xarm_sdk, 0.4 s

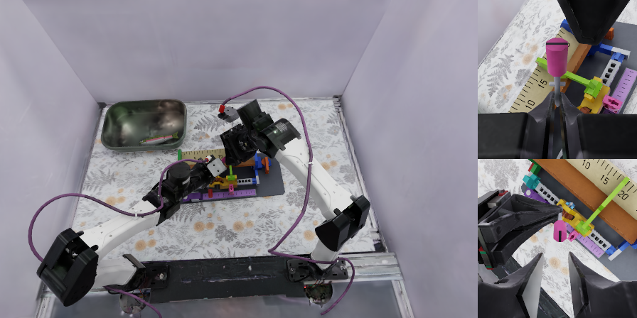R 311 -24 259, 28 58 -76, 65 -70 -30, 31. L 324 26 181, 64 -71 -29, -76 -55 -35, 5. Camera -81 -27 966, 48 -3 -88, -4 -100 1
right.set_servo_cartesian([310.5, -23.7, 259.5, -158.8, -35.2, 30.2])
right.set_gripper_position(283)
left.set_servo_cartesian([323.7, 25.5, 181.1, -129.5, -62.7, -101.5])
left.set_gripper_position(48)

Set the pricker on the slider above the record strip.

right.set_servo_cartesian([323.5, -13.3, 242.3, -159.1, -35.7, 29.9])
right.set_gripper_position(290)
left.set_gripper_position(0)
